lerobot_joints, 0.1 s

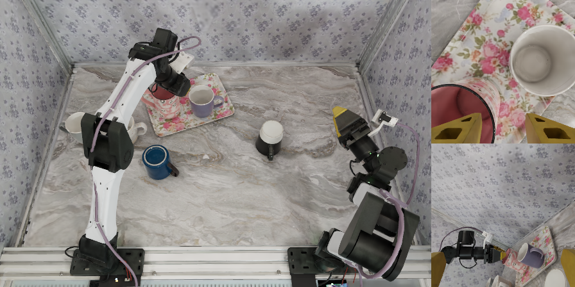R joints -30 73 20 69 -59 77, 326 -324 255, 86 49 13, 33 -35 -87, 93. L joints -20 133 133 -65 6 14, 509 118 152, 36 -23 -91, -54 -84 0, 31. Camera -162 -1 958, 50 0 -87, 0 -100 0
{"right_j1.pos": -30.1, "right_j2.pos": 73.1, "right_j3.pos": 19.7, "right_j4.pos": 69.5, "right_j5.pos": -58.7, "right_j6.pos": 76.5, "right_grip.pos": 100, "left_j1.pos": -19.6, "left_j2.pos": 133.2, "left_j3.pos": 132.6, "left_j4.pos": -65.1, "left_j5.pos": 6.2, "left_j6.pos": 13.7, "left_grip.pos": 33}

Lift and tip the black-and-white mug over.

{"right_j1.pos": -30.1, "right_j2.pos": 73.1, "right_j3.pos": 19.7, "right_j4.pos": 69.5, "right_j5.pos": -58.7, "right_j6.pos": 76.5, "right_grip.pos": 100, "left_j1.pos": -27.9, "left_j2.pos": 133.0, "left_j3.pos": 133.6, "left_j4.pos": -63.7, "left_j5.pos": 5.3, "left_j6.pos": 10.4, "left_grip.pos": 36}
